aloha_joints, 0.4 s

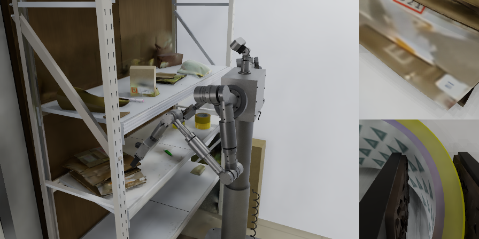R joints 88 -90 -68 -92 51 50 -36, 527 -459 32, 73 24 -64, 32 -95 1, 18. L joints 95 113 -87 -137 6 93 -13, 367 444 158, 57 -1 -82, 2 -100 3, 78. Camera -350 1654 881, 35 -87 -34, -93 -38 0
[1.652, 1.968, -1.518, -2.385, 0.107, 1.621, -0.218, 1.00, 1.535, -1.574, -1.196, -1.609, 0.891, 0.875, -0.631, 0.23]

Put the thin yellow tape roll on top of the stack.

[1.652, 1.968, -1.518, -2.385, 0.107, 1.621, -0.218, 1.00, 1.536, -1.570, -1.185, -1.638, 0.881, 0.903, -0.607, 0.14]
